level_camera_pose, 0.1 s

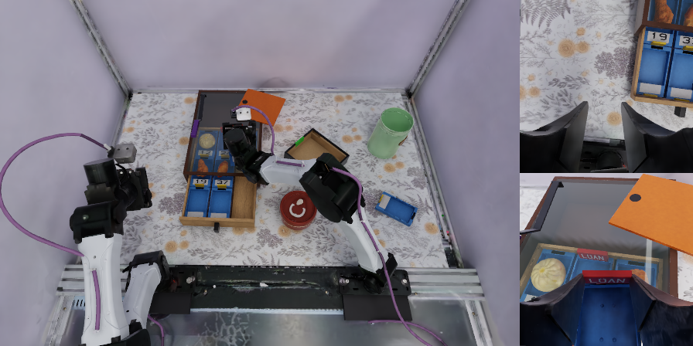R -94 844 636, -17 24 95, 98 9 15, 51. L -332 746 363, -5 71 71, 100 -1 8, 38. Camera 966, -2 87 49, 100 2 0
R477711409483524595598509515051 L417686341495571571600499508038

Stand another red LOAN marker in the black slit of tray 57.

R476713409484526595599499516011
